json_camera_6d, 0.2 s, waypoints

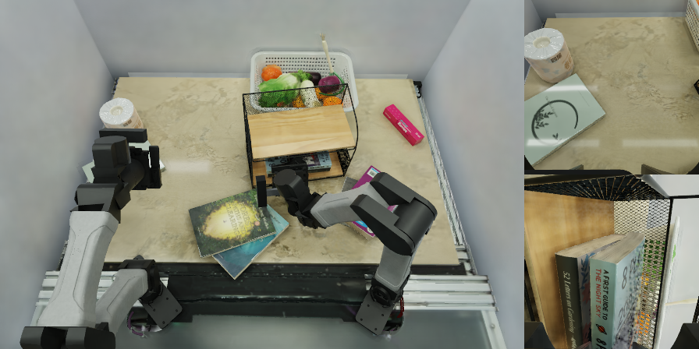R 113 -30 1008, -12 -58 81, -5 -81 -58, 42. L -292 1 852, 0 -35 94, 100 2 0, 60. Camera 939, 1 -49 -87
{"right": {"position": [0.113, -0.030, 1.008], "rotation": [-0.992, 0.109, -0.068, -0.049, -0.810, -0.585], "gripper": 0.042}, "left": {"position": [-0.292, 0.001, 0.852], "rotation": [0.016, -0.937, -0.349, 1.000, 0.017, 0.002], "gripper": 0.060}}

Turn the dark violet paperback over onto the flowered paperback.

{"right": {"position": [0.122, 0.002, 0.992], "rotation": [-0.992, 0.097, -0.077, -0.037, -0.826, -0.562], "gripper": 0.042}, "left": {"position": [-0.292, 0.001, 0.852], "rotation": [0.016, -0.936, -0.350, 1.000, 0.017, 0.002], "gripper": 0.059}}
